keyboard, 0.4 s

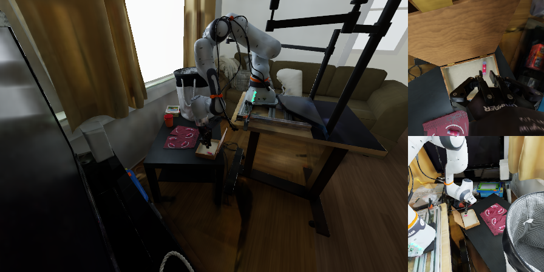R 33 670 885, 26 96 -14, -51 1 -86, 28. Camera 744, 0 55 83, 100 0 0

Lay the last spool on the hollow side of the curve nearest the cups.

> f25 x1
